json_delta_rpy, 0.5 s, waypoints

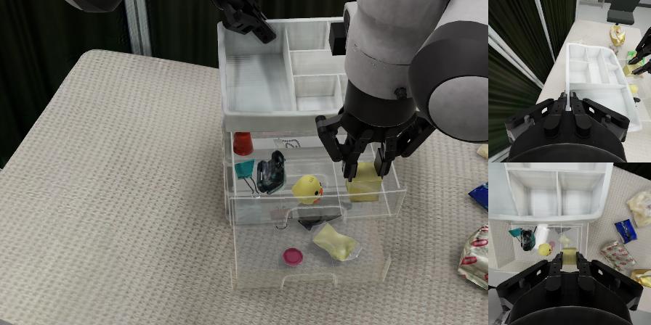R 411 -21 190, 6 1 -100, 31 -95 1, 26. L 593 147 231, 18 -58 -79, -96 -28 0, 5. Camera -130 0 769, 65 16 -74, 23 -97 0

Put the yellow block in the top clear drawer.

{"right": {"position": {"x": 1.0, "y": 4.3, "z": -15.9}, "rotation": {"roll": 0.0, "pitch": 0.0, "yaw": -1.1}, "grip": 0.00}, "left": {"position": {"x": 0.0, "y": 0.2, "z": 0.0}, "rotation": {"roll": 0.0, "pitch": 0.0, "yaw": 0.1}, "grip": 0.00}}
